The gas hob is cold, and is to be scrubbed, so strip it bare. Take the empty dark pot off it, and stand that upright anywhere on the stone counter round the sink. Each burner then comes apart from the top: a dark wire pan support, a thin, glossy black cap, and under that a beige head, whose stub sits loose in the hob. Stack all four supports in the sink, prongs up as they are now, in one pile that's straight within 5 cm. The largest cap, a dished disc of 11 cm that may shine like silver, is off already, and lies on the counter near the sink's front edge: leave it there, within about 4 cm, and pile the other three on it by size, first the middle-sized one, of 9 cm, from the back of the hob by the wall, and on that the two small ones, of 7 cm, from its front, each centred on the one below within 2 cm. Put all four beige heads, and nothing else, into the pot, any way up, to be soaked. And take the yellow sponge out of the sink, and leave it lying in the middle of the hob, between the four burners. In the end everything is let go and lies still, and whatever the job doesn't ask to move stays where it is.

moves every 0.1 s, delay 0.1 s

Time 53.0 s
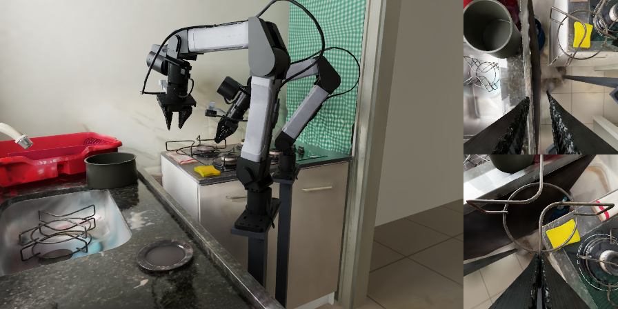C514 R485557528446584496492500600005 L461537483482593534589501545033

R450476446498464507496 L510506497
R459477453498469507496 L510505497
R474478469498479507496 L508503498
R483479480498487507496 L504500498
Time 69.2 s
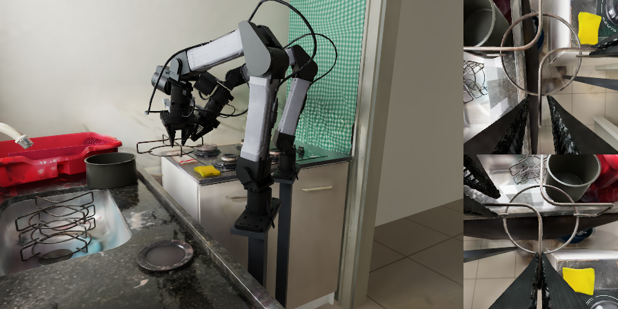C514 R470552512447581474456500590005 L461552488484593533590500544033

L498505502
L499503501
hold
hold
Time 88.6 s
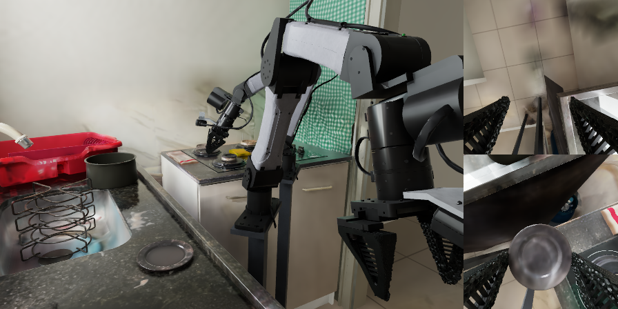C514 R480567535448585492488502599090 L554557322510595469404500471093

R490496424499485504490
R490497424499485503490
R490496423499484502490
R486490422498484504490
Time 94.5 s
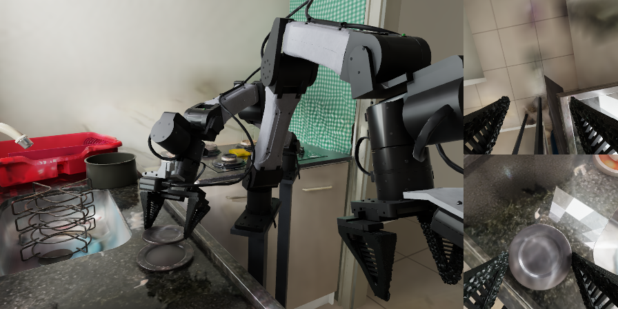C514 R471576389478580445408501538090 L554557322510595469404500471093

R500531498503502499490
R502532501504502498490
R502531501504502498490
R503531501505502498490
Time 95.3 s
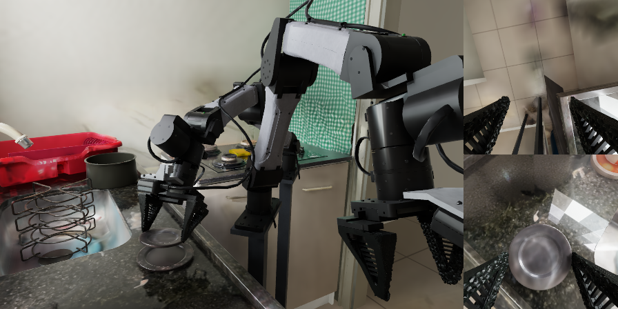C514 R470580388477580445408501539090 L554557322510595469404500471093

R502517501503501499490
R500505501
R499498500
R499497500
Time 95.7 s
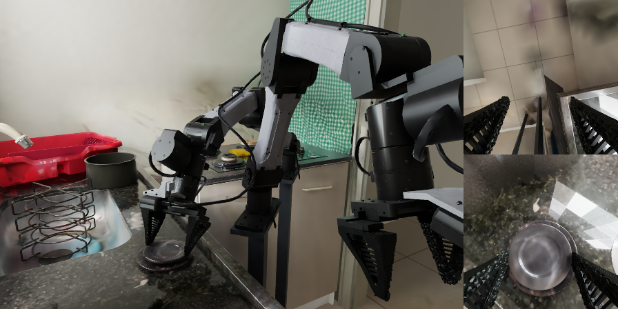C514 R471585389478582447408501540090 L554557322510595469404500471093

R499497500
R500497500
R500497500
R500497500
R500497500
R499497500
R499497500
R500496499
R499497500
R499497500499500500514
R499497500499500500505
R500497500
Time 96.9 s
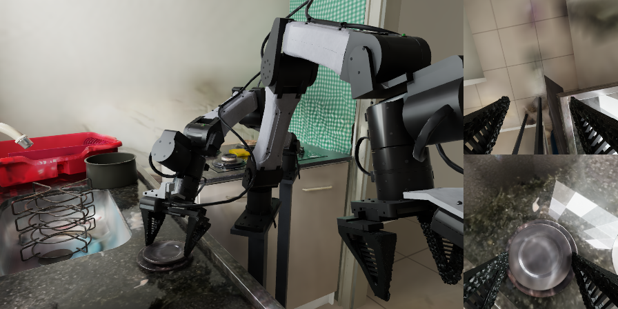C514 R471585389477582447408500540093 L554557322510595469404500471093

R500497501
R500497501
R499496500
R495480494496500503500
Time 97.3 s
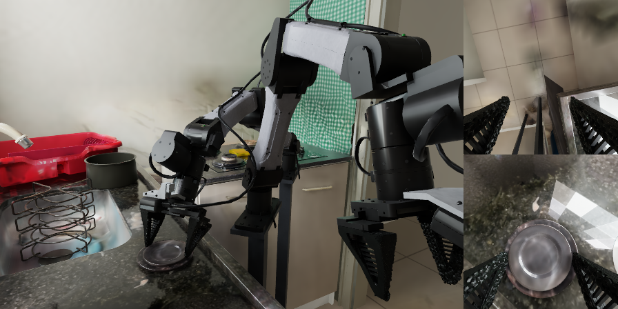C514 R471586389477582447408500540093 L554557322510595469404500471093

R491464488493500505500
R492452497494500504500
R493444508496500503500
R499453538499506500500
R500461561500513499500
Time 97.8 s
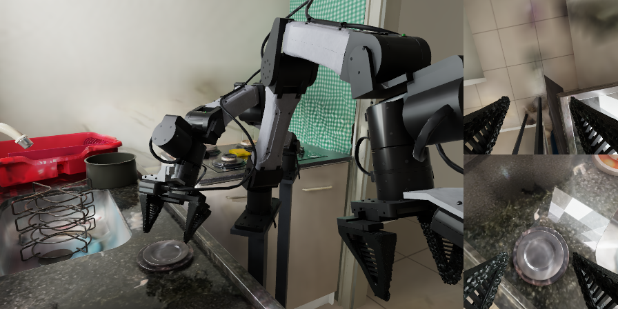C514 R471575390476580445408500540093 L554557322510595469404500471093

R499479581501520498500
R496491587501524498500
R498503590503526497500
R499507589503527497500
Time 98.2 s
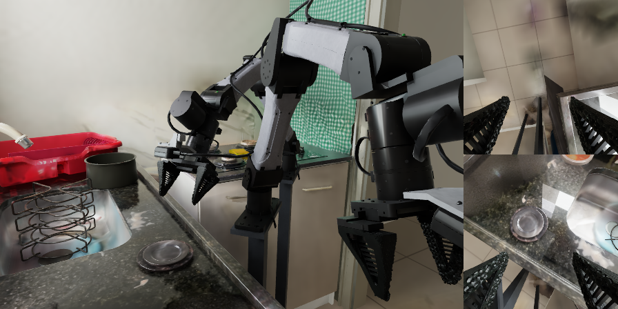C514 R474567414468580450416501555093 L554557322510595469404500471093

R498504588502527498500
R498501588501528499500
R497499587500528499500
R498500586500527500500
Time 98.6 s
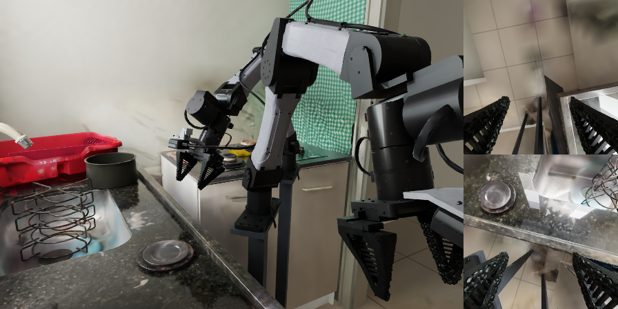C514 R476567444458582461434502575093 L554557322510595469404500471093

R498501585500527500500
R499502586501527499500
R499503585501526499500
R501504586501526499500
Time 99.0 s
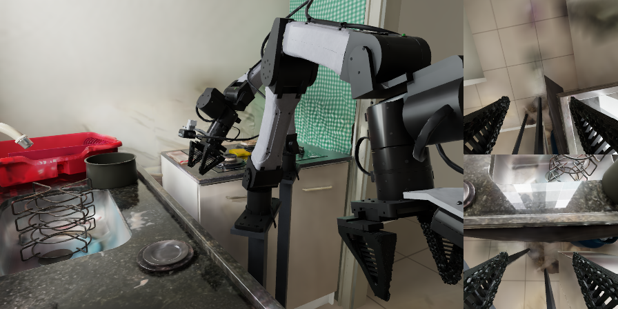C514 R476565475448581475461503592093 L554557322510595469404500471093

R504506587502525498500
R506506587502525497500
R506506586502524497500
R507506585501523497500
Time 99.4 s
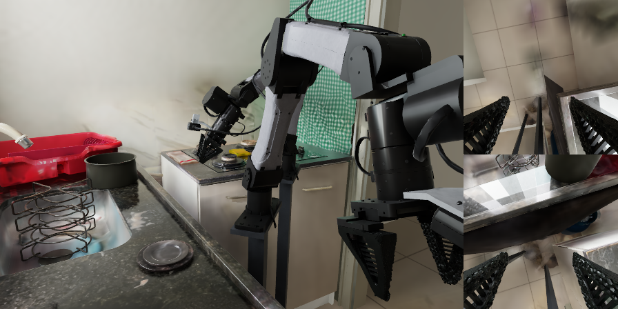C514 R478565505443581491490503599093 L554557322510595469404500471093

R509507583501522496500
R511507580501520496500
R514508577501520495496
R518508576500520495500
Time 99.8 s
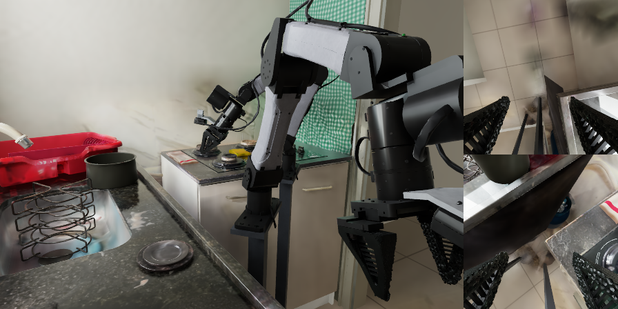C514 R480565534443581510521503598092 L554557322510595469404500471093

R523508575500520495500
R527508573499520495500
R533508570499518496500
R537507568498516496500
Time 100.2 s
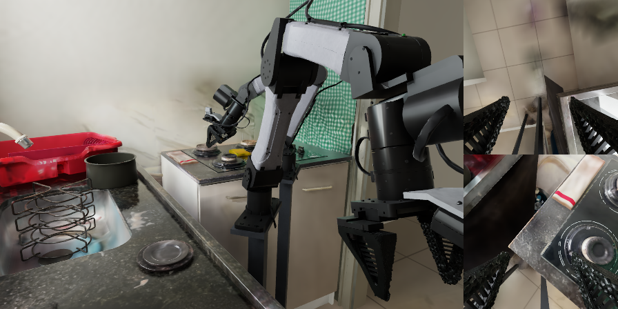C514 R488565562450582527549502587090 L554557322510595469404500471093

R543507563498515496500
R547507559498515496500
R552507553498515497500
R557507550497516497500
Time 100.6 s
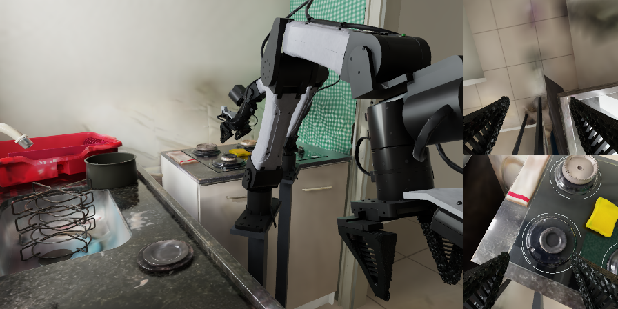C514 R506566584460583539570501571090 L554557322510595469404500471093

R562509543497516498500
R565511538497516498500
R567514531498517498500
R569517525497518498500
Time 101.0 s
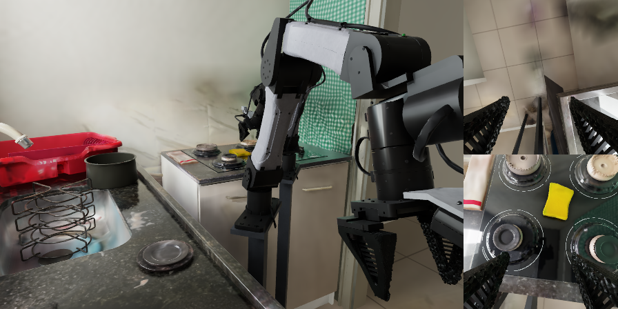C514 R529568598472584547587500550090 L554557322510595469404500471093

R573522517497518499500
R575528509496518499500
R560534503496514500500
R545538499496509500500
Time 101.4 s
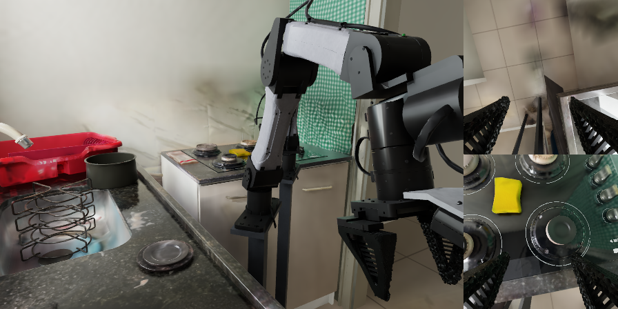C514 R555572605487583555597498525090 L554557322510595469404500471093

R520538503495503501500
R504536509494499502500
R495526514495498502500
R493517516495498502500
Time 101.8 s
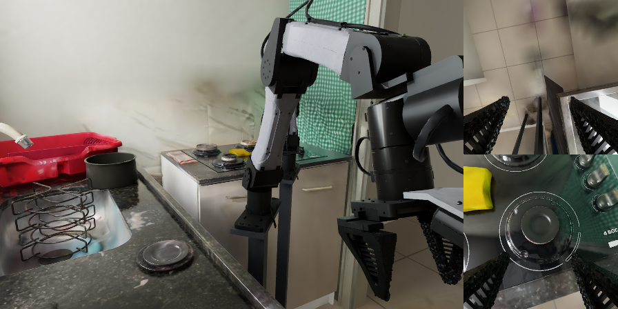C514 R561582607490584553598499521090 L554557322510595469404500471093

R494507514498498501500
R496501513
R498501507
R498502506
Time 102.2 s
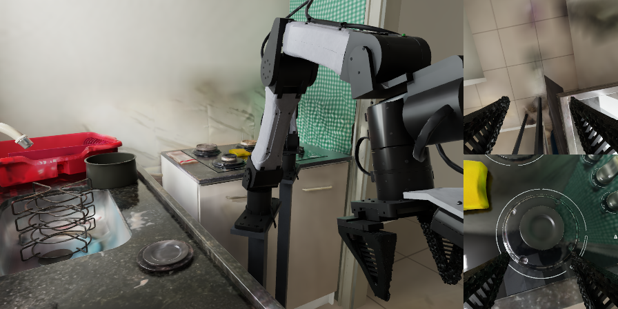C514 R560583609489585552598499522090 L554557322510595469404500471093

R498502506
R498502506
R499502505
R499502503
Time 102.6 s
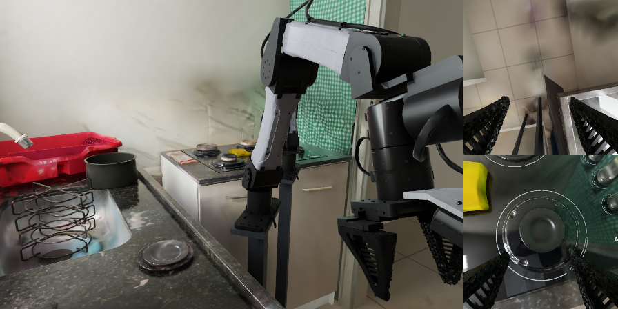C514 R560584611489585552598500522090 L554557322510595469404500471093

hold
hold
hold
hold
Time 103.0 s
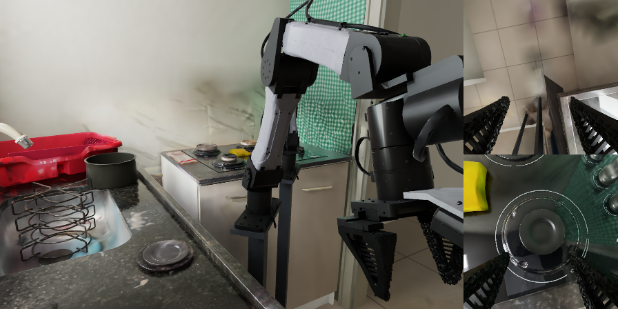C514 R560584611489585551598500522090 L554557322510595469404500471093

R499501509
R497502517
R497501520
R497500519
R499500514
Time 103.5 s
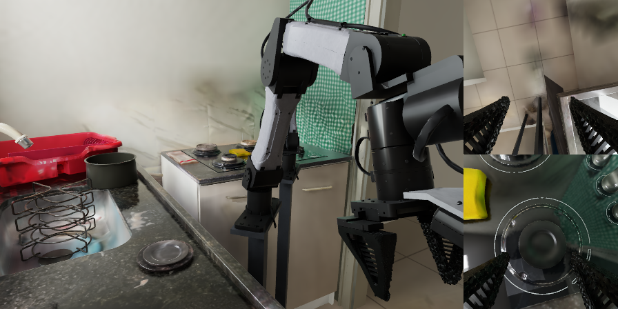C514 R558584616487585551597500523090 L554557322510595469404500471093

R499501511
R501501506
R501501503
R502500501
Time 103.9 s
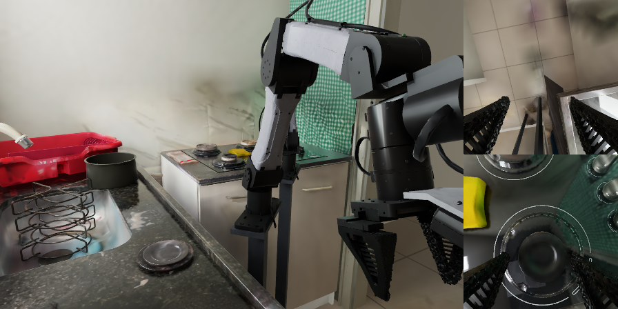C514 R557584620487585551597501523090 L554557322510595469404500471093

hold
R502501500
R502501500
hold
hold
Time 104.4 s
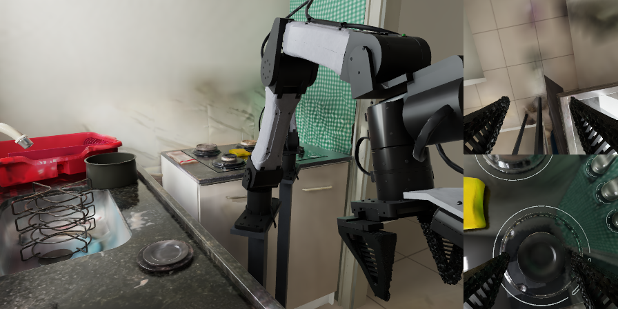C514 R558584620488585551597500522090 L554557322510595469404500471093

hold
hold
hold
R500500500500500500466
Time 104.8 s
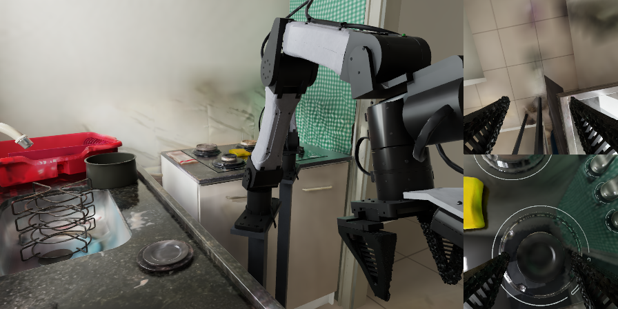C514 R558584620488585551597500522090 L554557322510595469404500471093

R500500500500500500466
R500500500500500501484
R500503497498500501488
R499501497499500501488
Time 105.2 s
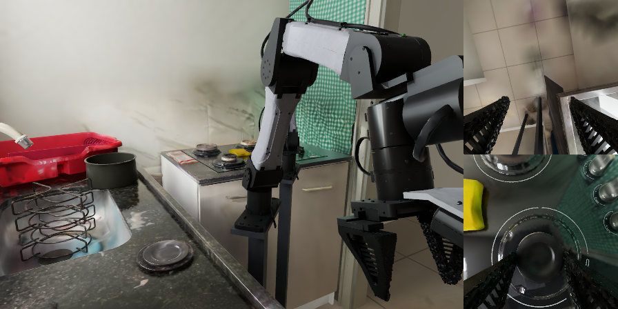C514 R558584621489585552598500522069 L554557322510595469404500471093

R499501497499500501488
R500500498
R500500498
R499500498
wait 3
R501484508505500499490
R502467518510500499490
R498451517511494498490
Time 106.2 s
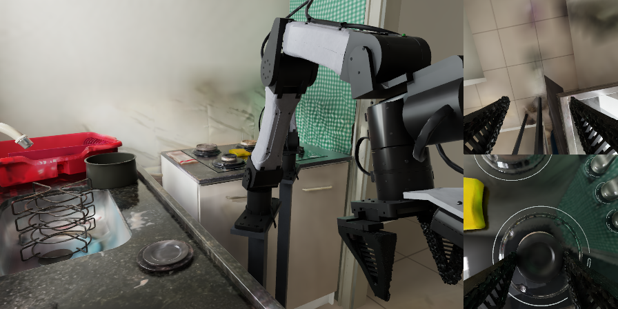C514 R558584620488585551598501522068 L554557322510595469404500471093

R495436516512489498490
R471445495508480499490
R449460475504474499490
R434478461502471500490
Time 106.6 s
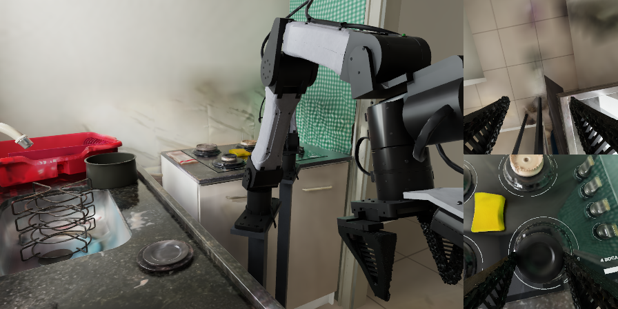C514 R551570617481585550594501535068 L554557322510595469404500471093

R427488457502471500490
R429497452501473500490
R431500451500474500490
R435498451501474501490
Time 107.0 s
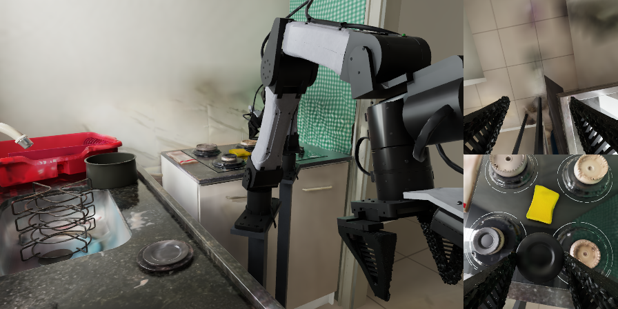C514 R526567601465585540577502564068 L554557322510595469404500471093

R437498451501474501490
R440499449500476501490
R442500448500478500490
R447500445501481500490
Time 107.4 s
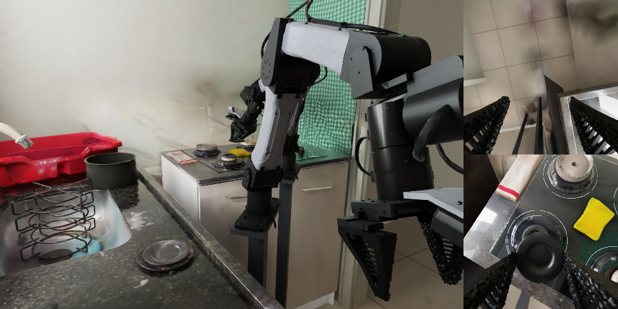C514 R503567584453584525552503585068 L554557322510595469404500471093

R450499444501484500490
R458499440502485501490
R464498438503486502490
R473498435503487502490
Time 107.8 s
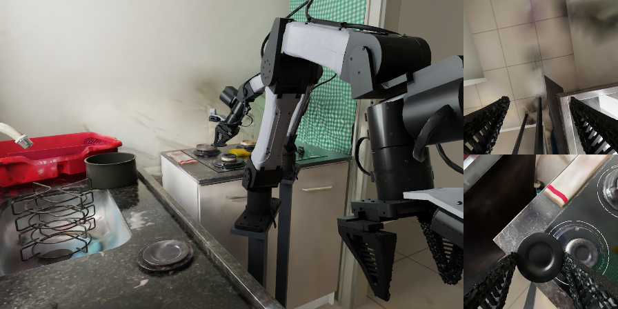C514 R489567564449585513531504595068 L554557322510595469404500471093

R478497433503488502490
R482498432503485502490
R485498431502482503490
R488498431502480504490
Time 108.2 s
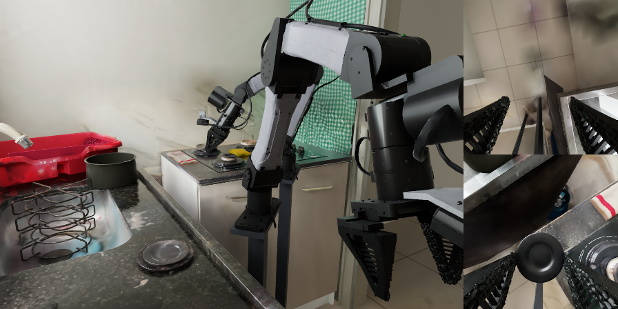C514 R480567534447585499504504600068 L554557322510595469404500471093

R489499429502479503490
R491500427502479503490
R489500427502480503490
R485494426501481505490
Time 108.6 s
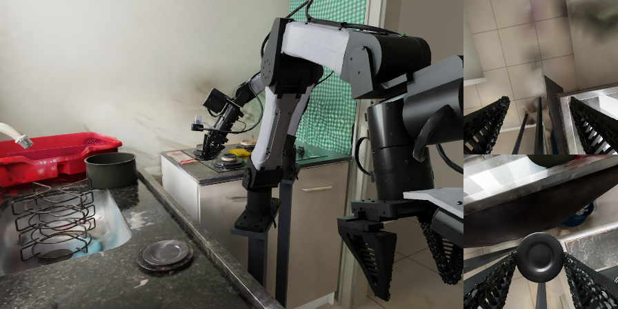C514 R480569508451585483475504597068 L554557322510595469404500471093

R483490425501482505490
R483490423501481505490
R483491422500481506490
R484492421500480506490
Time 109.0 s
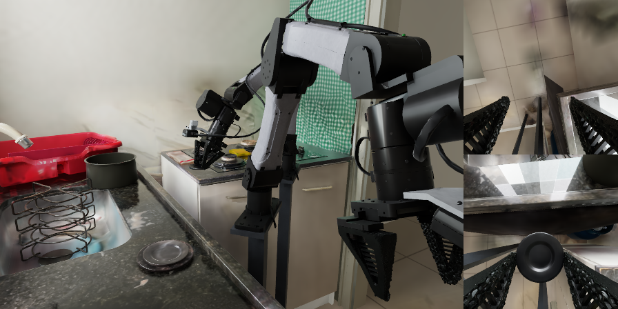C514 R478569485455585473454504589068 L554557322510595469404500471093

R485493420500480505490
R485493419499478505490
R486493417499477506490
R489493416499475505490
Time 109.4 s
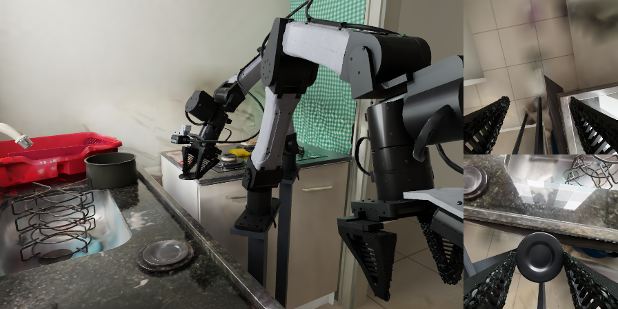C514 R474568459461584463435503576068 L554557322510595469404500471093

R492494415499474505490
R493495415499474504490
R494496416499474504490
R495497428499477504490
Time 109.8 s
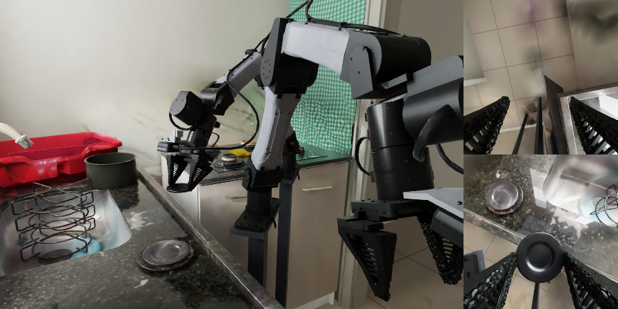C514 R471568432470584455418503558068 L554557322510595469404500471093

R496497441498480504490
R498497464498487504490
R498496480498492504490
R500497490499495503490
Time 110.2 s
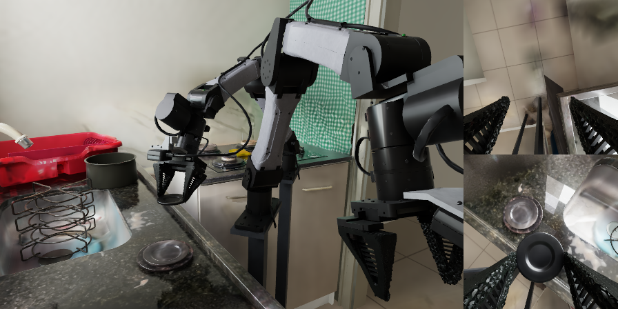C514 R470568416478583449410502543068 L554557322510595469404500471093

R499498492499497503490
R499499492499497502490
R499500493499497502490
R500499493499498502490
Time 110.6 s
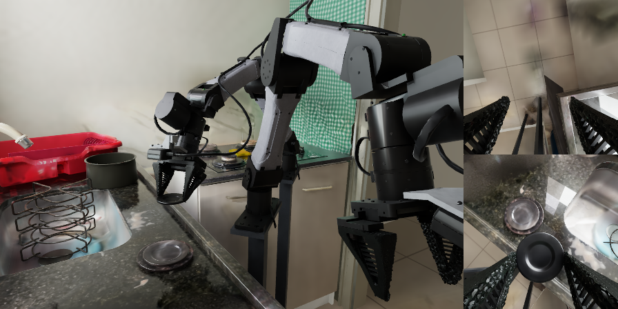C514 R469568415478583449409502542068 L554557322510595469404500471093

R501500495
R500499496
R498498498
R497499500
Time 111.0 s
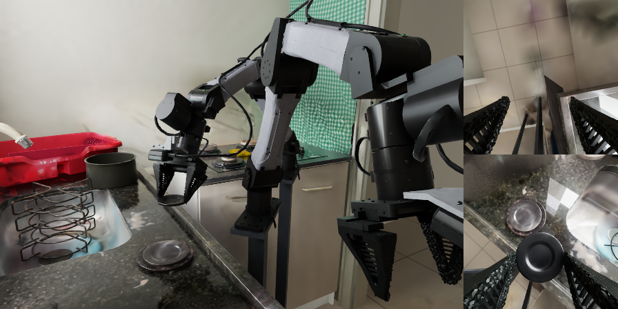C514 R470568414478583448408501540068 L554557322510595469404500471093

R498499500
hold
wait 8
R499503487
R499506473499500501490
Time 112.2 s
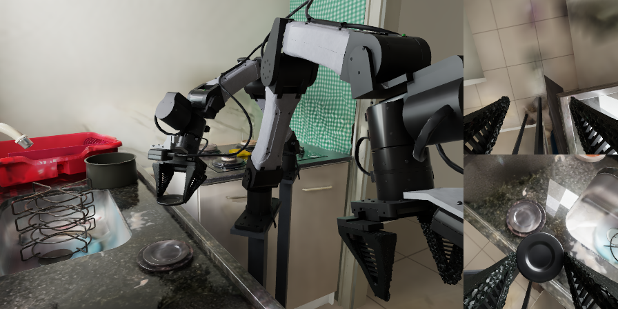C514 R469567412477582447408500540068 L554557322510595469404500471093

R501511459498500501490
R506514452498500500490
R505514450498501500490
R504514452499502500490
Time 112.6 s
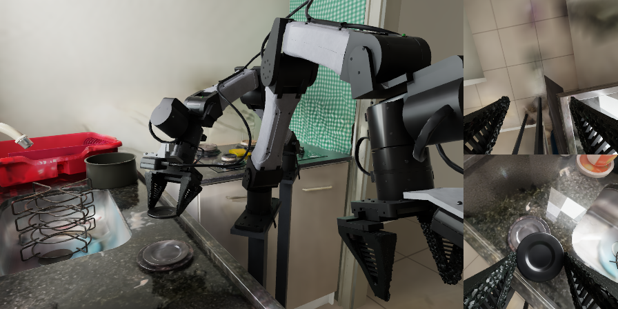C514 R468570398476579444407499538068 L554557322510595469404500471093

R505518471502503498490
R507523488504503497490
R506524500505503496490
R504522503504502497490
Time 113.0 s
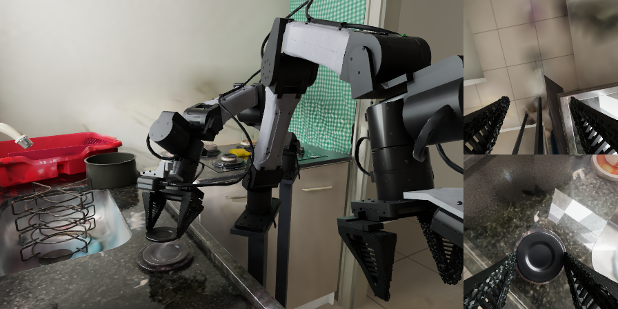C514 R470577388477581445408500538068 L554557322510595469404500471093

R504520503503502498490
R505521503503501498490
R504518502502501498490
R504515501501501499490
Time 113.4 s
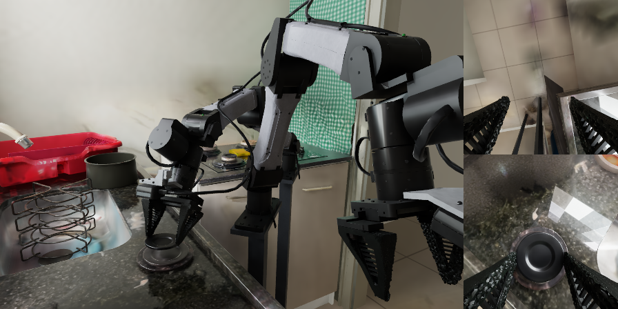C514 R470580388477581445408500539068 L554557322510595469404500471093

R504513501
R506513504503501498490
R506511504503501498490
R506511504503501498490
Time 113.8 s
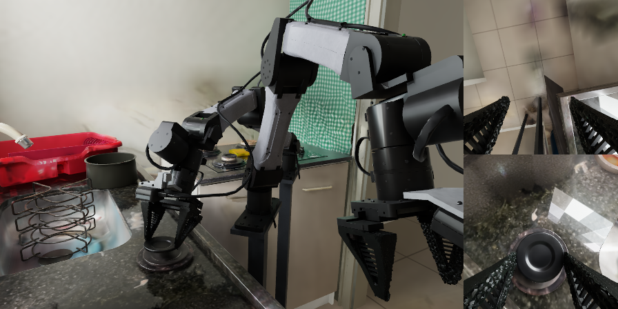C514 R469581387476580445408500539068 L554557322510595469404500471093

R506510504503501498490
R506510504503501498490
R505508503502500498490
R504506502
R502503501
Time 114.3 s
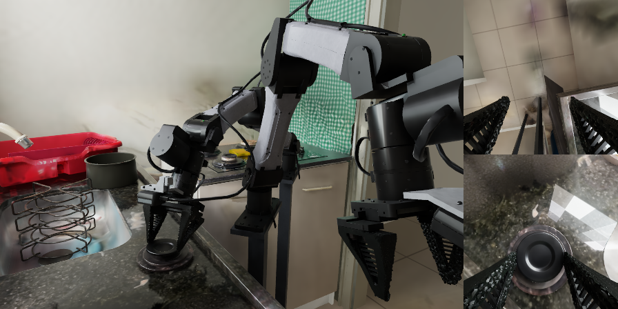C514 R470583388477581446408500539068 L554557322510595469404500471093

hold
hold
hold
R501499500500500500517
